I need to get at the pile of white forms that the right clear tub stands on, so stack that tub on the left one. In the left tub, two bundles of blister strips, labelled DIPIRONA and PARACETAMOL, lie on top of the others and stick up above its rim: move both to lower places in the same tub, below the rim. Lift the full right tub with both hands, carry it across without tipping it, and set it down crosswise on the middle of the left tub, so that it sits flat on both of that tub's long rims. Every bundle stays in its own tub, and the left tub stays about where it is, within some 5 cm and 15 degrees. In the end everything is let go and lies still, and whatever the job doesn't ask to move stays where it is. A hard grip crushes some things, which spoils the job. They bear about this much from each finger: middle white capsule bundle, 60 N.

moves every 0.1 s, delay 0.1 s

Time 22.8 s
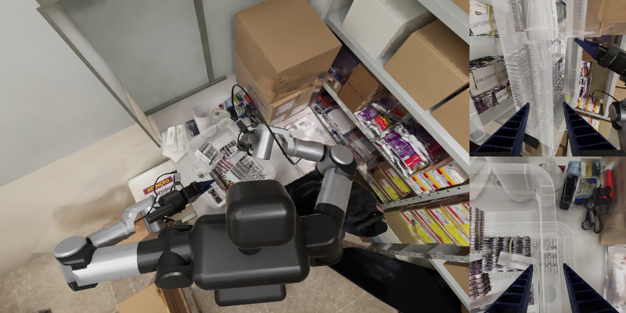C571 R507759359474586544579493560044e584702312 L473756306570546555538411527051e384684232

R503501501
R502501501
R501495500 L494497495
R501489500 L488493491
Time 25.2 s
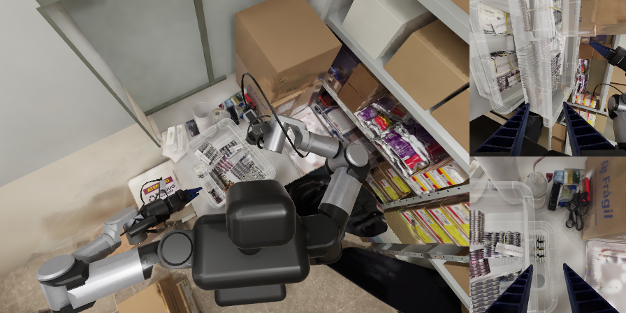C571 R517743360475586544580492560044e591693311 L460748296570547555537411528051e389667220

hold
hold
hold
hold
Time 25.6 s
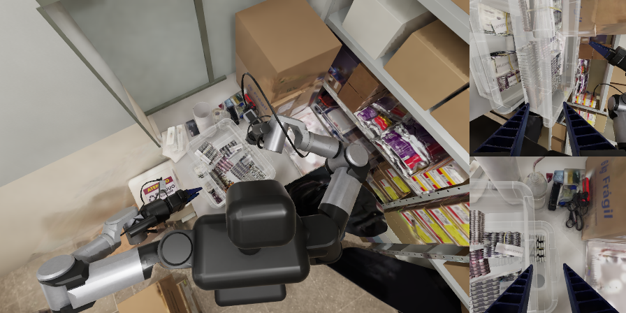C571 R517743360475586544580492560044e591693311 L460748296570547555537411528051e389667220

done
